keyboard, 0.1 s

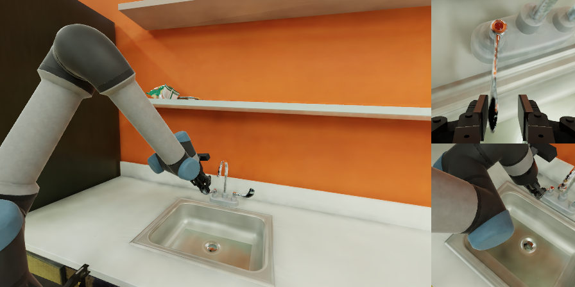R -36 361 793, 39 89 24, 79 -19 -58, 26. Camera 456, 1 17 99, 100 -5 0

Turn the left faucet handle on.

> d1 s1 q1
